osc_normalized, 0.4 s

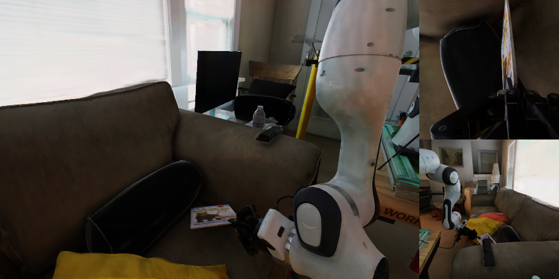R 410 386 294, 85 -32 -43, -32 35 -88, 4. Camera 235 795 756, 49 -77 -41, -84 -54 1

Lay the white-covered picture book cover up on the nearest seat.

[-0.001, -0.001, -0.074, -0.006, 0.009, -0.002, 0.60]
